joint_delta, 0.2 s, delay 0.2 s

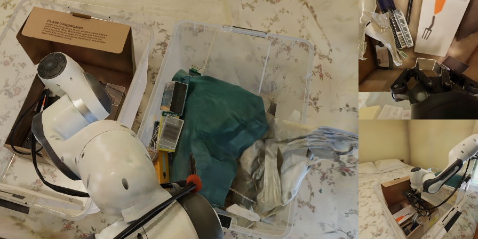R joints 32 50 11 -83 -20 131 135, 560 454 -16, 8 -8 -99, 99 15 6, 58. Camera 267 132 958, 32 8 -94, 25 -97 0

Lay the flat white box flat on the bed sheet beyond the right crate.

R509540493536497511506501
